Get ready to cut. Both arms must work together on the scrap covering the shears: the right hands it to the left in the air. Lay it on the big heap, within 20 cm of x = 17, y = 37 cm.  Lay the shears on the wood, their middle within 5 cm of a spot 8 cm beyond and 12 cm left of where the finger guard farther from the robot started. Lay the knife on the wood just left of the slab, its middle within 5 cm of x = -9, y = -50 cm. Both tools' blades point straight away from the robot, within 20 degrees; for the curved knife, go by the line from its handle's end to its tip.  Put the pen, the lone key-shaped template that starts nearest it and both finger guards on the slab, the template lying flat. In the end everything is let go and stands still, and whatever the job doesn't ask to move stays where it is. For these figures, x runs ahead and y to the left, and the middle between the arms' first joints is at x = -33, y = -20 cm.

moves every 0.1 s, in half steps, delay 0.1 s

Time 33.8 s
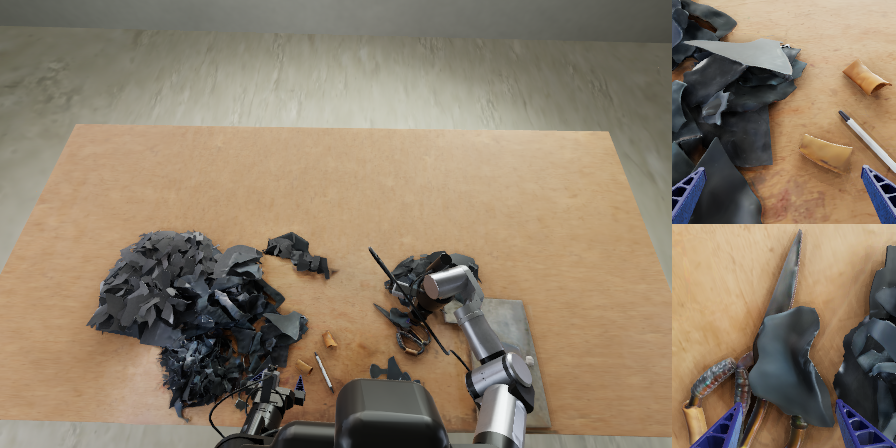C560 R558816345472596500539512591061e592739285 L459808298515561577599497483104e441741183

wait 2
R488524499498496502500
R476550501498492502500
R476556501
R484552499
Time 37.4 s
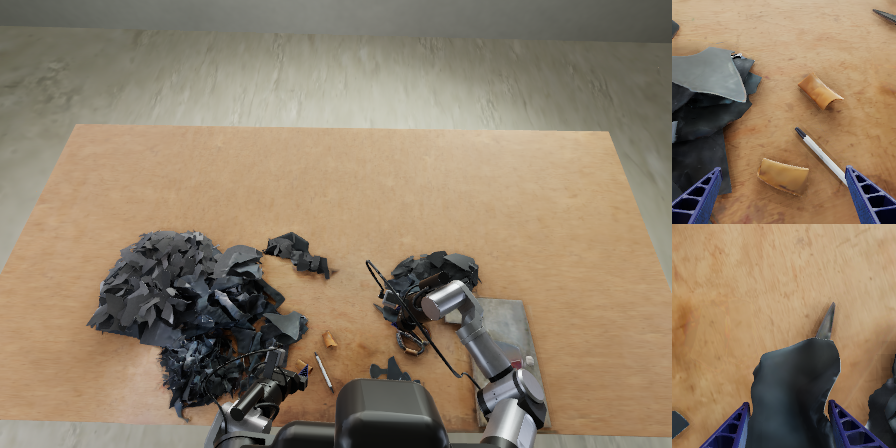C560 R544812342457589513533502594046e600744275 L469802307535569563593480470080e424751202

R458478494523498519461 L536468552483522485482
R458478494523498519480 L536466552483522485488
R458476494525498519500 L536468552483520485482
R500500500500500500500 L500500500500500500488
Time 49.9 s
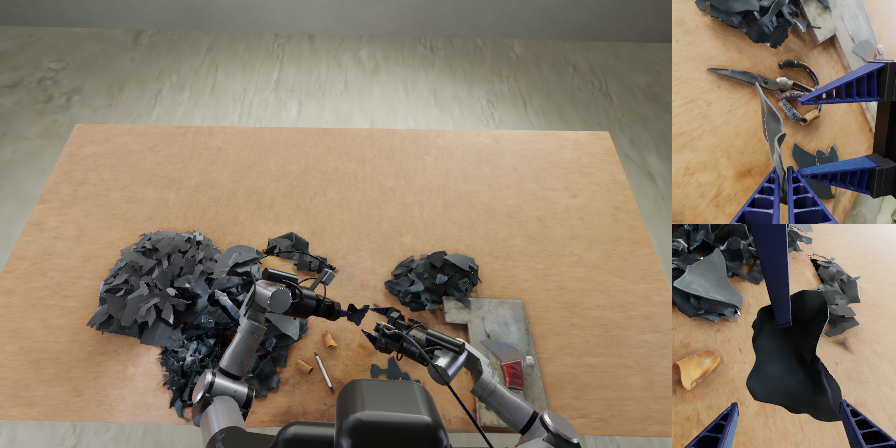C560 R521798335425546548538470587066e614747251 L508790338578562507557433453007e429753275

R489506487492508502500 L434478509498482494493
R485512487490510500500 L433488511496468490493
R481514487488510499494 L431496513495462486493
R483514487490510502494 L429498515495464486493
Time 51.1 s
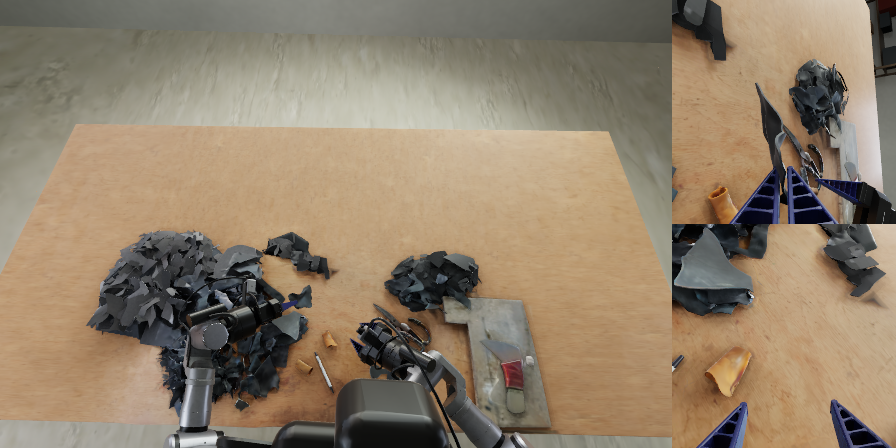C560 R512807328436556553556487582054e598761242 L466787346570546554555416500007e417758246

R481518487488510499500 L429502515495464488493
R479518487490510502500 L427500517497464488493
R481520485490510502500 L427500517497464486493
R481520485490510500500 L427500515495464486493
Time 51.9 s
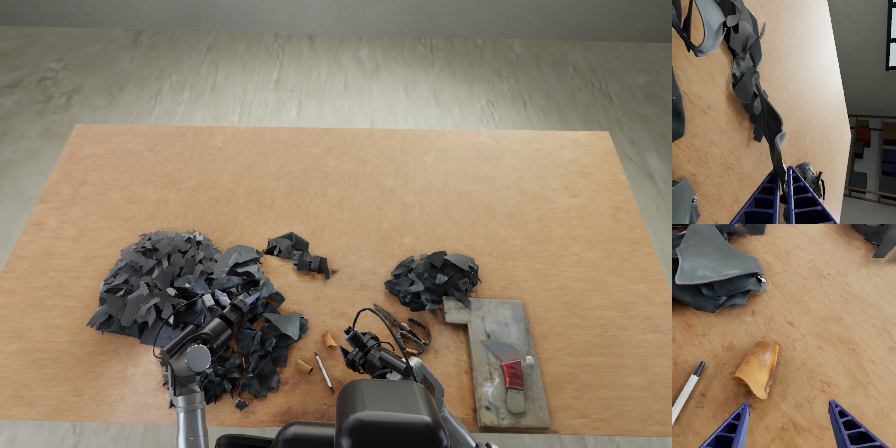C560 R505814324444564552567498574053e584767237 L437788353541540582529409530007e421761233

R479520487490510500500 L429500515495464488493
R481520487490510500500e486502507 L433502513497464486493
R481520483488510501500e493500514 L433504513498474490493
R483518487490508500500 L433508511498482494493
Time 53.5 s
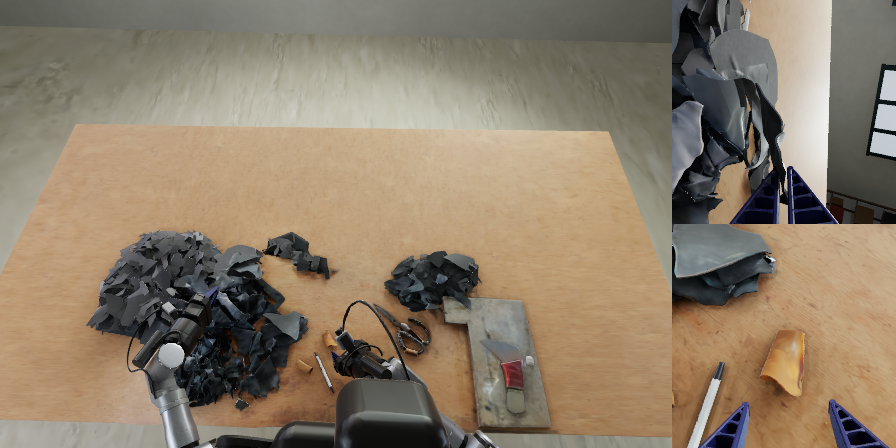C560 R499820320450570550575506566053e582767242 L403793359519541589509409540007e418759239

L486500501
Re513494517 L490500502
Re511494515 L496500502
hold
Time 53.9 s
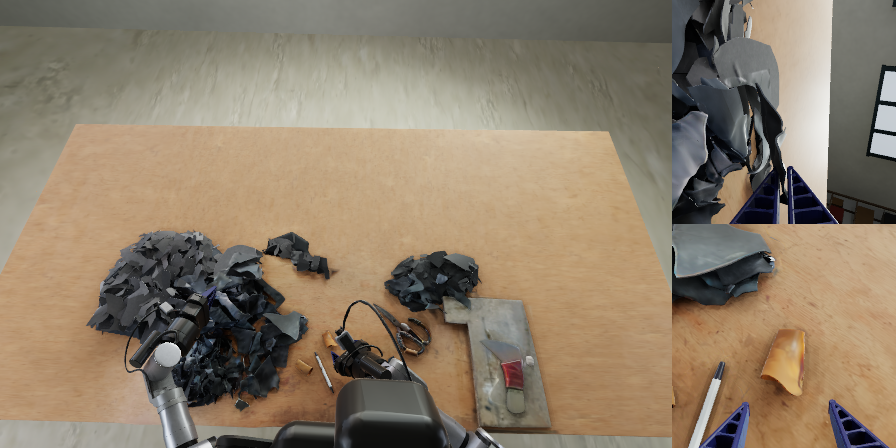C560 R499820320450570550575506566053e583767243 L402793359519541589509409540007e417759240

hold
hold
R485520513 L498510500500500500504
R473540525 L498524500
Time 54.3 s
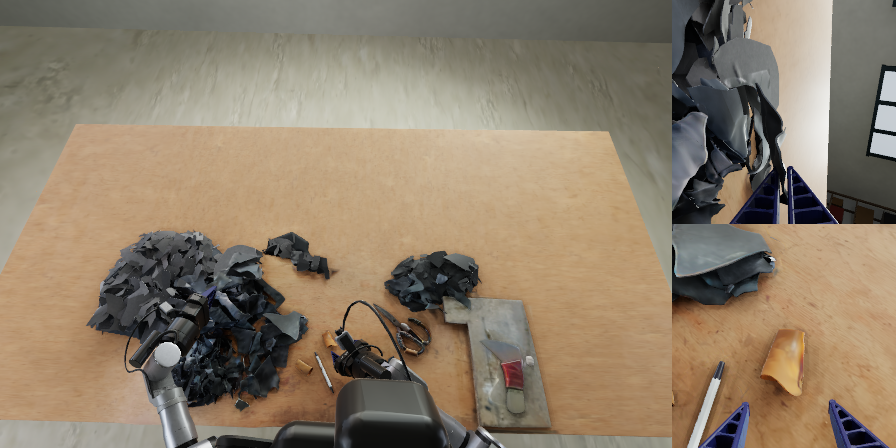C560 R499821320450570550575506566053e582767244 L402793359519541589509409540007e417759240

R471544529 L500530500
R475542527 L500528500
R481530519 L500522500
R489520514e496492532 L500520500
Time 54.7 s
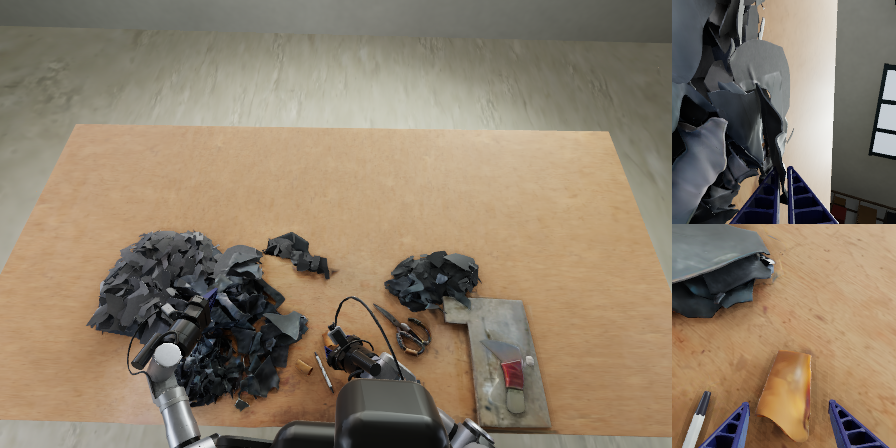C560 R493829326449570550575507566053e576767249 L401799359519541589509409540007e418760241

R494512510e506490532 L500516500
R498508506 L500512500
R500504502500500498494 L500510500500500498527
R502502502500502500494 L502506500500500500527
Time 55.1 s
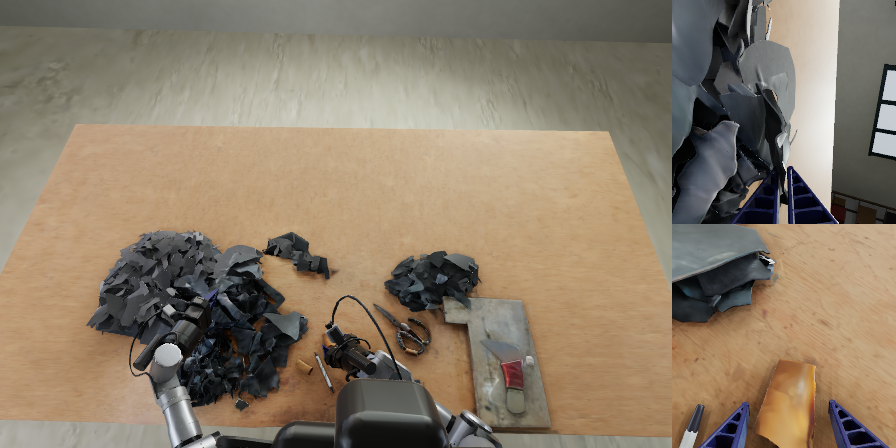C560 R492831327450570550575506566051e576766253 L401800359519541589509409540012e419760242

R500500500500500500488 L502502500500500500518
R500500500500500500488
R500500500500500500488
R500500500500500500488
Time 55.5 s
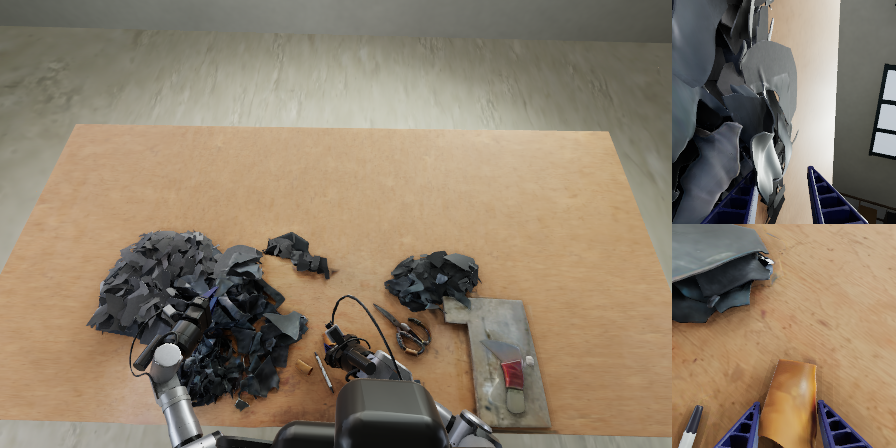C560 R492831327450570550575506566037e576766253 L401801359519541589509409540033e419760242

R500500500500500500488
R500500500500500500488
R502500500500500500494
R502500500500500500494
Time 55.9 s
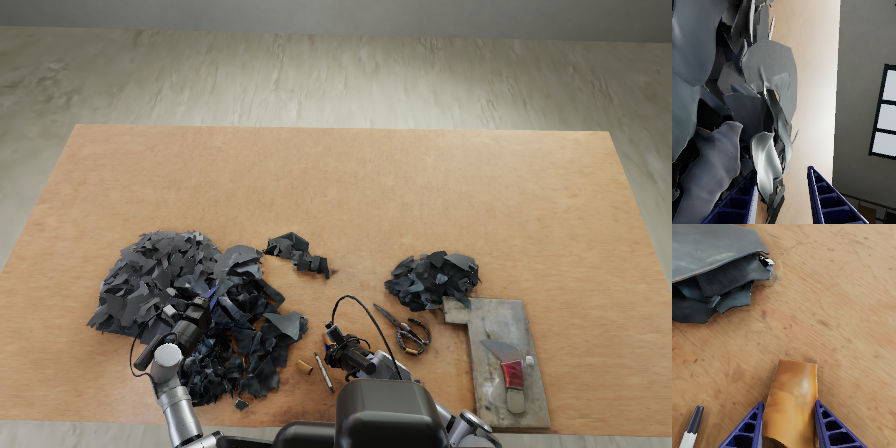C560 R492831327450570550575506566034e576766253 L401801359519541589509409540033e419760242

R502482500500500500494 L495500476
R502462500500500500504 L490500451
R504434502 L487478447
R510418502e529486525 L490452455
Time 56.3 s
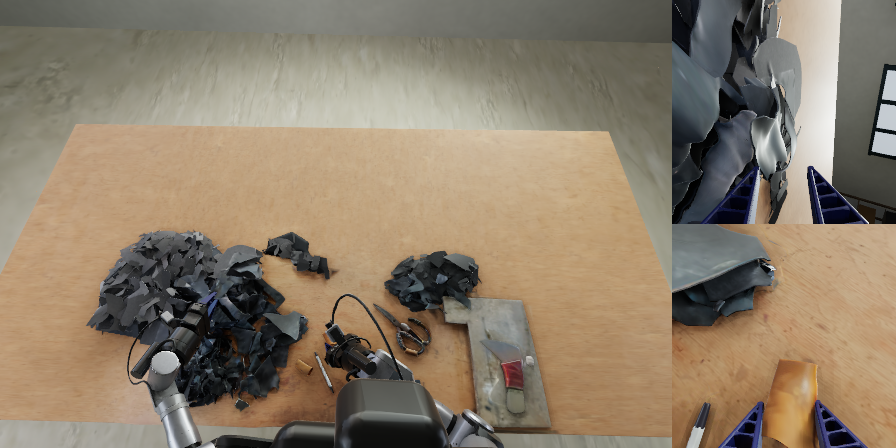C560 R493824327450571550575506566034e578765254 L400800352519541589508409540033e419760237

R504444504e523488525 L493450474
R498480502 L495466486
L498474494
L496478494
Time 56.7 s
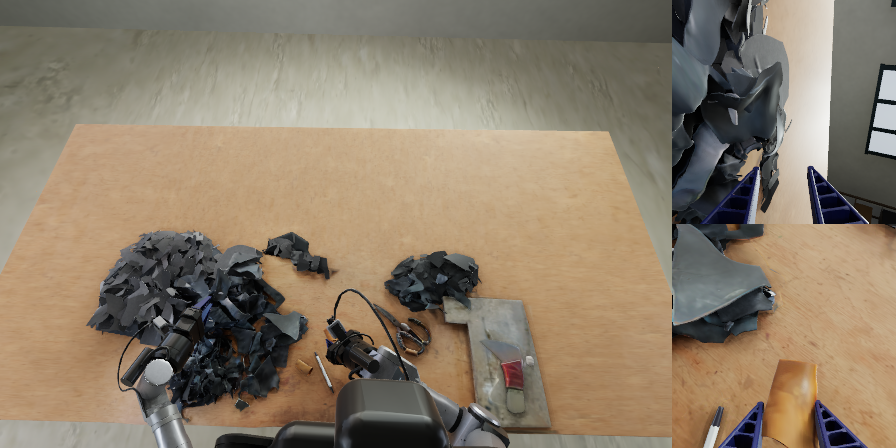C560 R493817327450570551575506566034e581764257 L399792349519540589508409540033e418759231

L496482494
L496486496
Re505494512 L498488496
Re507494514 L498488496
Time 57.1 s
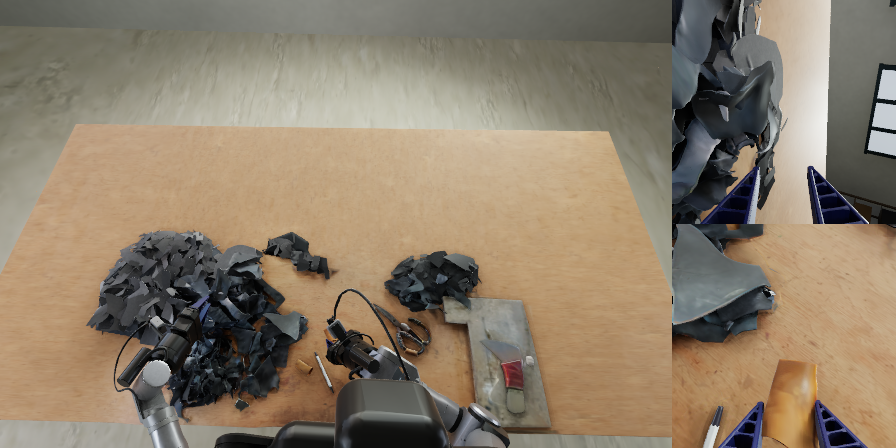C560 R493817327450570550575506566034e581764257 L399789348519540589508409540033e417758230

L498488496
L498488498
L498494498
L498498498
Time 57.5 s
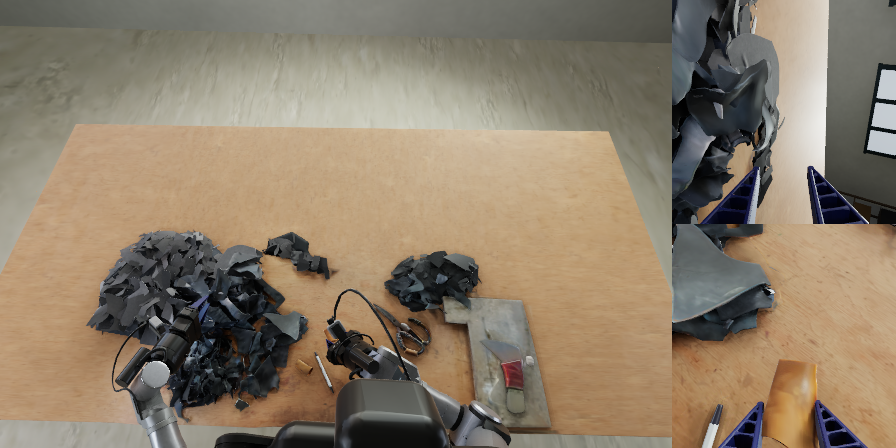C560 R493817327450570550575506566034e582763258 L399787347519540589508409539033e416758229

hold
hold
hold
hold
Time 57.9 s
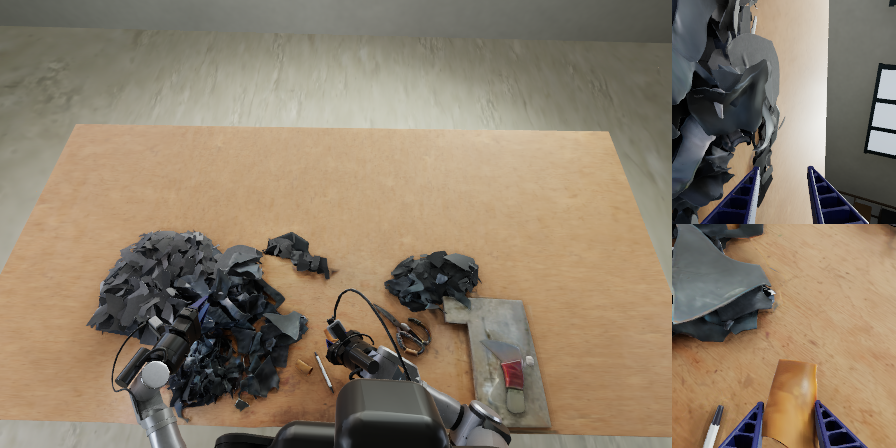C560 R493817327450570550575506566034e583763258 L399787347519541589509409540033e416758229

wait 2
R530498501500504500500
R558498501500508500500
R574500504498510498500
R570498501498510500500
R572498503500510500500
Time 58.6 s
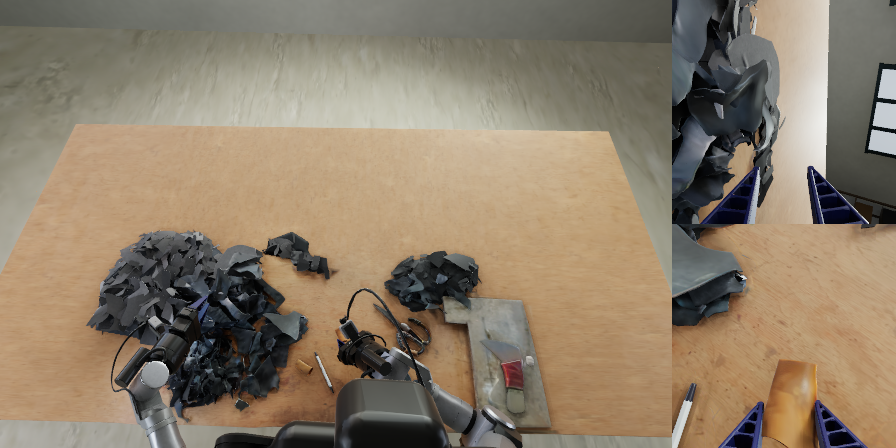C560 R506817328453571553579506562034e591761254 L399787347519541589509409540033e416757229

R572500501500510500500
R572498501500510500500
R572498501500510500500
R572498503500510500500e536486464
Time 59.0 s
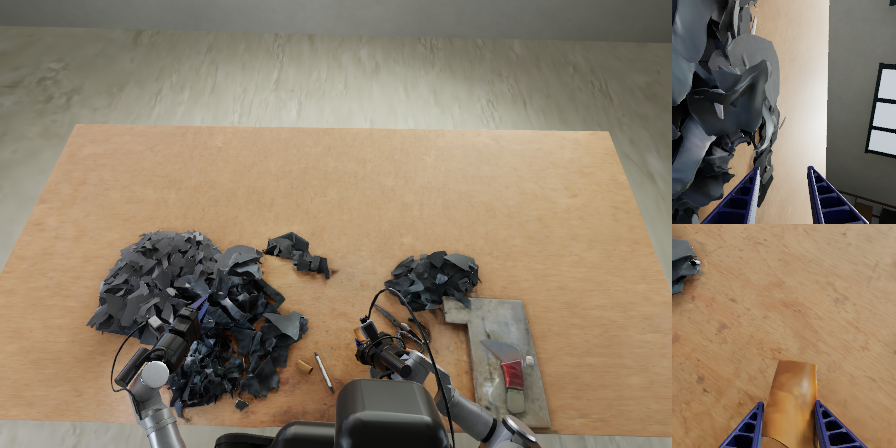C560 R519817328456571555582506557034e599759249 L399787347519541589509409540033e416757229

R574498504500510500500e534486464
R574498502500512500500
R574498502500510500500
R572498501500510500500
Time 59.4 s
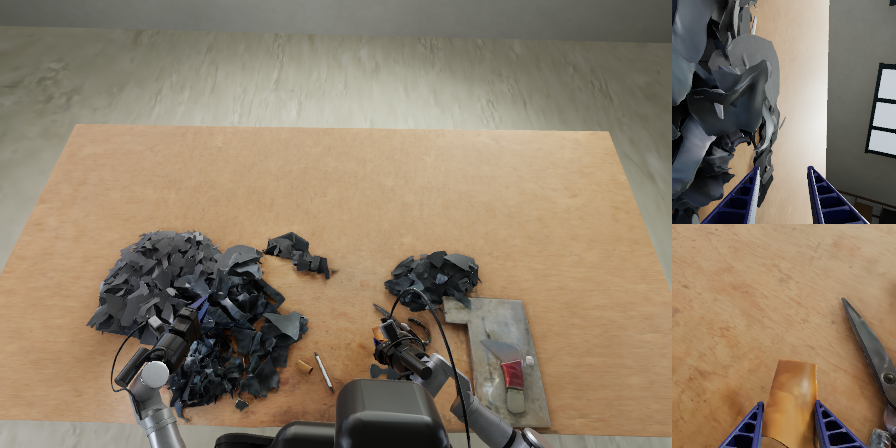C560 R533816328460571558586507551034e606755243 L399787347519541589509409540033e416757229

R576498504502510498500
R572498501500510500500
R574500502500510500500
R574498504500510500500
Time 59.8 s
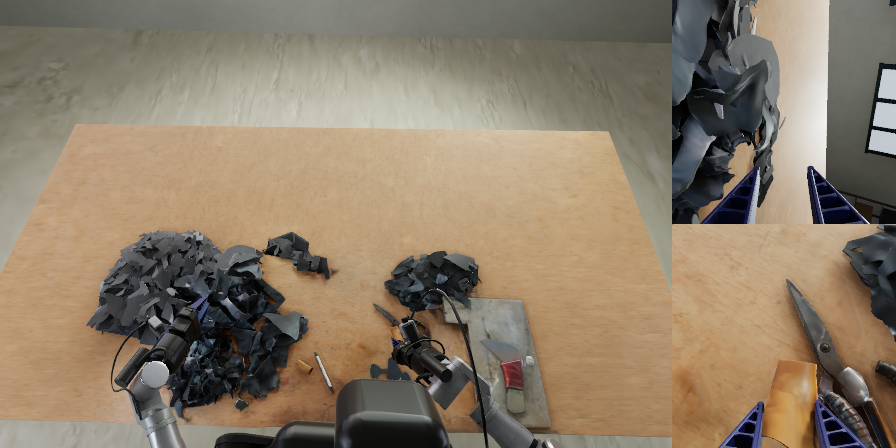C560 R548816328464571561589506545034e614750238 L399787347519541589509409540033e416757229

R574500502500512500500
R576500504500512498500
R576502504500510498500
R576500506500510500500
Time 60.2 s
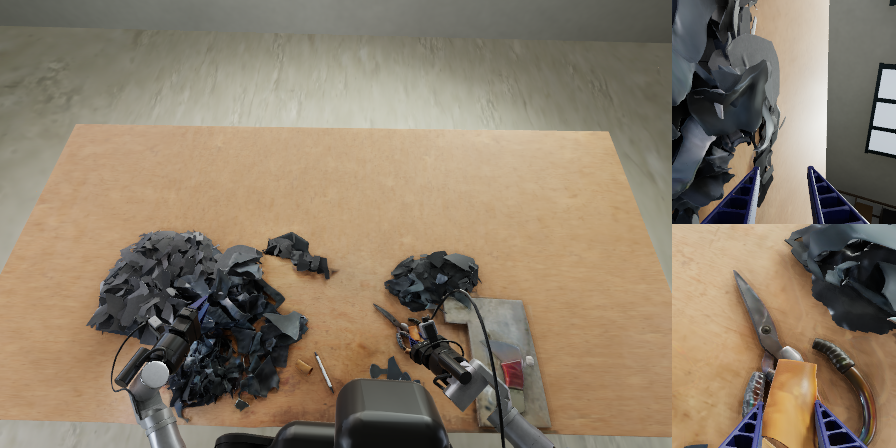C560 R562816329468570564592507538034e620743234 L399787347519541589509409540033e416757229

R576500506500512500500
R576500508500512498500
R576500508500512498500
R576500508500510498500
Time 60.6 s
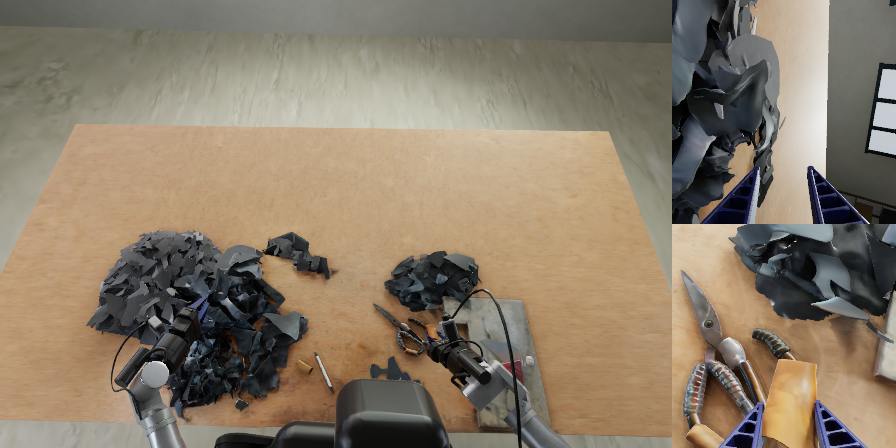C560 R577815330473570566595507531034e624737232 L399787347519541589509409540033e416757229

R576502510498508500500
R578502512500508498500
R577500514500508498500e512474503
R573502514500508498500
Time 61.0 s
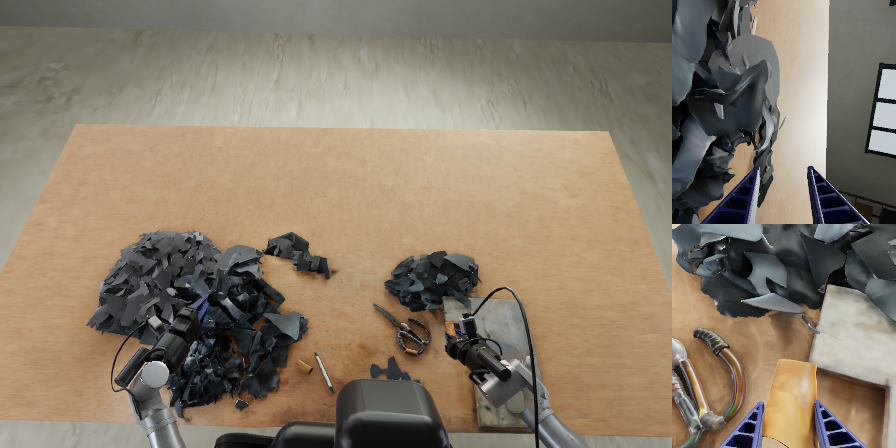C560 R591815332477570567596507526034e628730233 L399787347519541589509409540033e416757229

R577500518500510498500
R573500518500510498500
R573502518500508498500
R573502518500508500500
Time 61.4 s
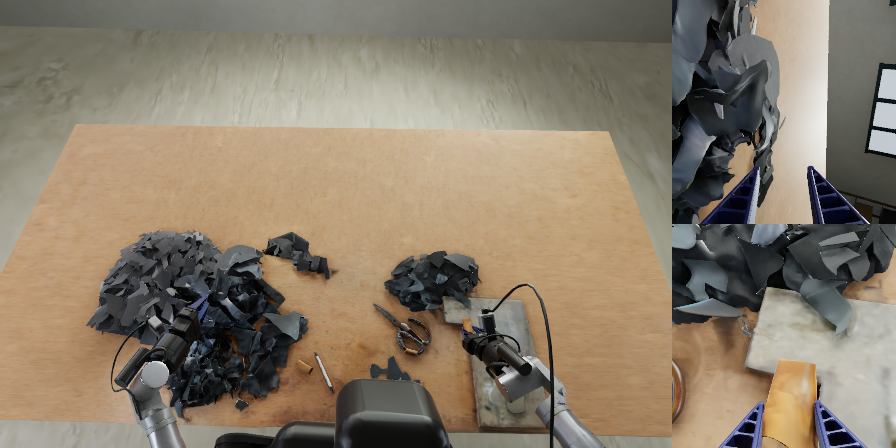C560 R606815335481570569598507519034e630725235 L399787347519541589509409540033e416757229

R575502518500510498500
R546504508500506496500
R534516506498504498500
R534526508
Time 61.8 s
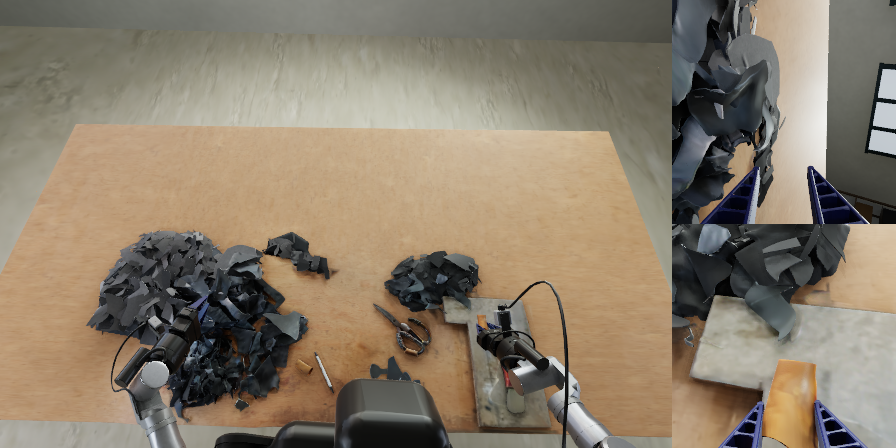C560 R617816338485570569599507514034e631721241 L399787347519541589509409540033e416757229

R540526508500504498500
R524528503
R506528500
R498524500
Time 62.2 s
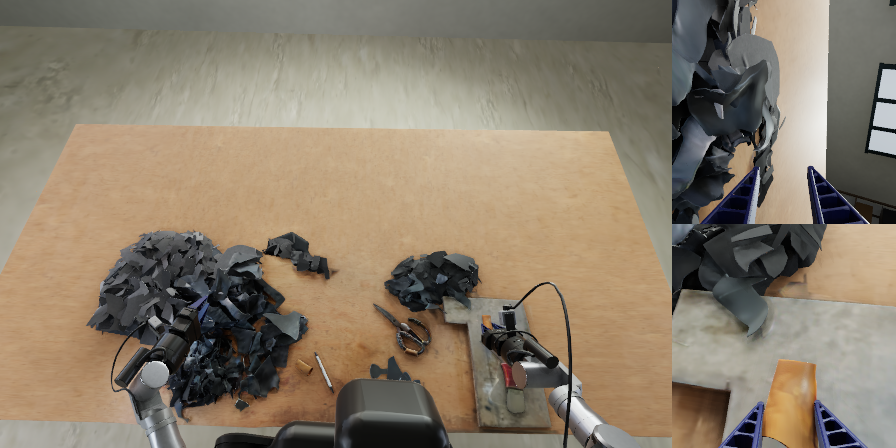C560 R622821339487571570599506512034e631721244 L399787347519541589509409540033e416757229

R500518500
R500516500
R502514498
R502514500
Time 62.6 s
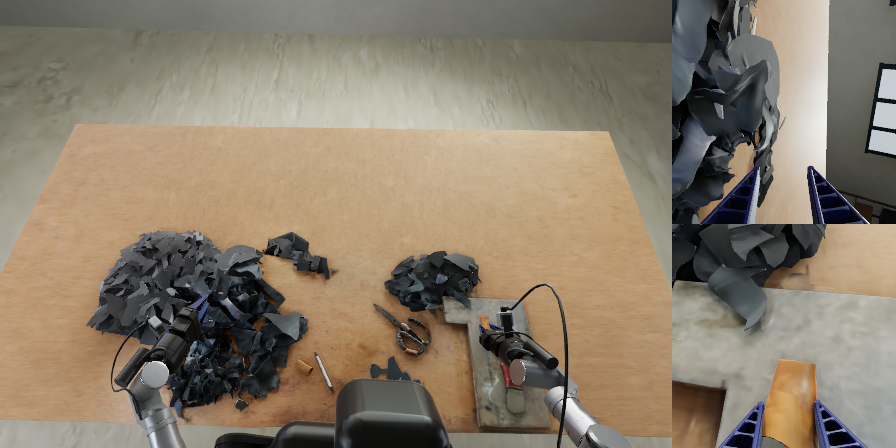C560 R622824340487570570599506513034e629725244 L399787347519541589509409540033e416757229

R502512500
R500514498
R500508498
R500504498500500500518
